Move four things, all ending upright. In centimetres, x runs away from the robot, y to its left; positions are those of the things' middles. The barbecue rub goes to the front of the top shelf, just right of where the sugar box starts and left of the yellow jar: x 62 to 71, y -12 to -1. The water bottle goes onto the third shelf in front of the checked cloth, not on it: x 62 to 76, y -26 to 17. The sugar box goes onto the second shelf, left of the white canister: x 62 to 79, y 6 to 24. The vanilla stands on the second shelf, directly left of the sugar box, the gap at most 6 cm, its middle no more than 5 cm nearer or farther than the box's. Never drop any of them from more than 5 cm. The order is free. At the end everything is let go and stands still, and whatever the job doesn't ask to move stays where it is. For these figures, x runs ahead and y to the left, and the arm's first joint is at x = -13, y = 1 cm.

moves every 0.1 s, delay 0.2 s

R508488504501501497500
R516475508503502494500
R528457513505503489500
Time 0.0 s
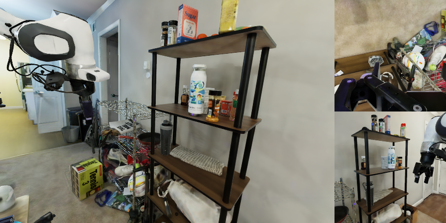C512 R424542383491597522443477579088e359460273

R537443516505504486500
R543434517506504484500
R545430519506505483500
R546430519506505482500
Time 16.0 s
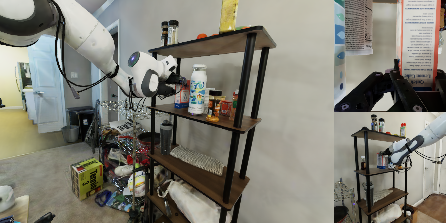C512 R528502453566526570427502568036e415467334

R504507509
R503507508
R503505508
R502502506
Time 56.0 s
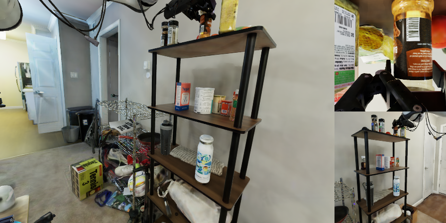C512 R546432417574540554441500581062e413461321

R499504499
R499504499
R499504499
R500504499
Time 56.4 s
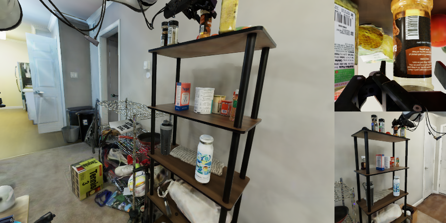C512 R546431417574539554441499581072e413461321

R500504498
R500503498
R499502499
R487500490
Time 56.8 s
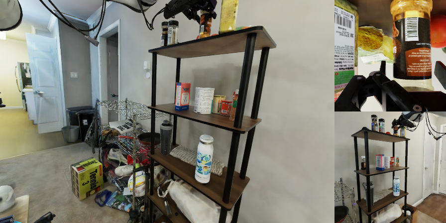C512 R546432417574540554442499581072e413461321

R475499482
R464499474
R457499469
R453502466
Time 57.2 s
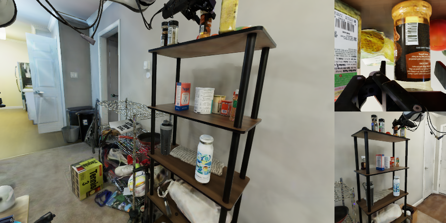C512 R544433415574541553442499582072e410459319

R463504474
R470517477500500500500
R477529479
R480537479500500501500
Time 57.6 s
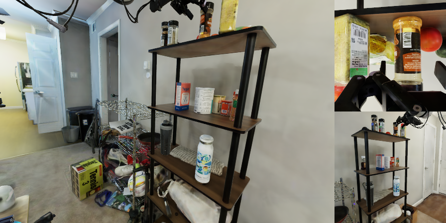C512 R533432406574542553442499582072e398454309

R488543482499501501500
R495545485
R501545488499502500500
R503532493
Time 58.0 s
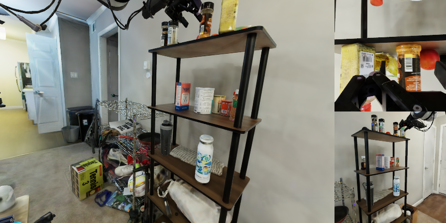C512 R528444400573546551443499582072e391452303

R505531493500501499500
R507531493500501499500
R509535491500502499500
R508526493
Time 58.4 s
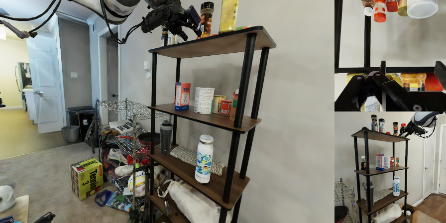C512 R528457398572549549444499583072e389452301

R508527493500502499500
R509529494
R510534493500502499500
R510526494
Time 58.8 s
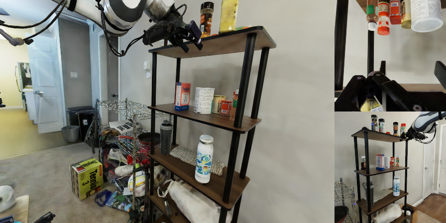C512 R530469395571552547445499584072e389452301

R512528494500502499500
R513529495500502499500
R515535494500502499500
R515526496
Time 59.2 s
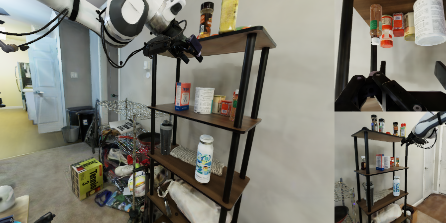C512 R531480393570554545447499584072e390452301

R516528496500502499500
R516530496
R517535495500502499500
R516526497
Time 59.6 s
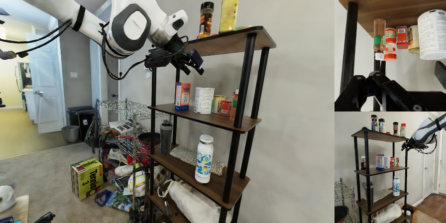C512 R532492391570557543448499585072e391452302

R520527499500502499500
R524528501500502499500
R528532501500503499500
R526524502501502498500
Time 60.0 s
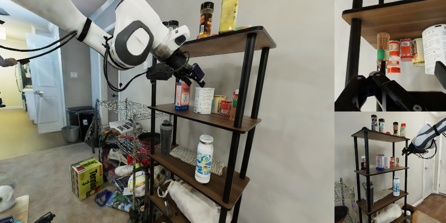C512 R534503389569560541449499586072e394453304

R533521507501503498500
R539518512502503498500
R547517517502503498500
R544510516502503497500
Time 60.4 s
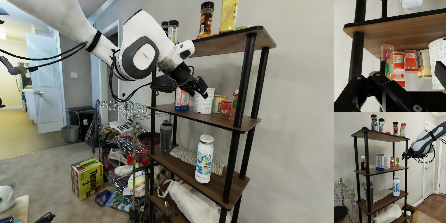C512 R538514389568562539451499587072e400454308

R550505521502503497500
R551500524502503497500
R552497525502502496500
R549497524502502497500
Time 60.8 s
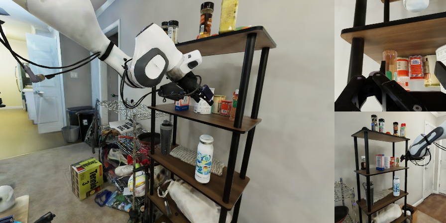C512 R546520392568563537453499588072e407457314

R541497519502502497500
R537496517502502498500
R533495514
R530495513
